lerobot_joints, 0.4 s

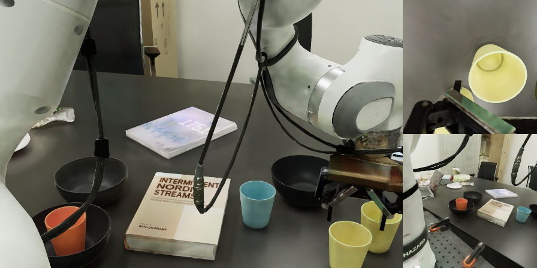R joints -27 28 -3 -115 6 147 -41, 542 -301 110, 7 0 -100, -11 99 0, 87. Camera -198 -314 621, 83 35 -43, 39 -92 0
{"j1.pos": -26.5, "j2.pos": 28.4, "j3.pos": -3.1, "j4.pos": -114.5, "j5.pos": 6.1, "j6.pos": 146.8, "j7.pos": -40.6, "grip.pos": 100}

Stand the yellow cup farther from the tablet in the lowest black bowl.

{"j1.pos": -26.6, "j2.pos": 30.3, "j3.pos": -2.7, "j4.pos": -114.6, "j5.pos": 6.6, "j6.pos": 148.7, "j7.pos": -40.9, "grip.pos": 100}
